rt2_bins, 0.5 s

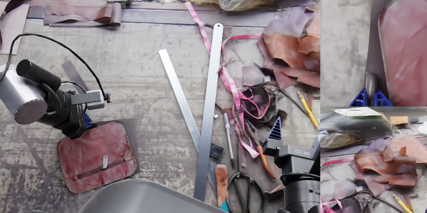R 434 -215 200, 95 15 -29, 16 -99 0, 103. L 302 283 18, 21 -31 -93, -82 -57 1, 10. Camera 129 1 861, 33 13 -94, 37 -93 0

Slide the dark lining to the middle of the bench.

0 128 128 128 128 128 128 0 120 134 128 128 127 121 255
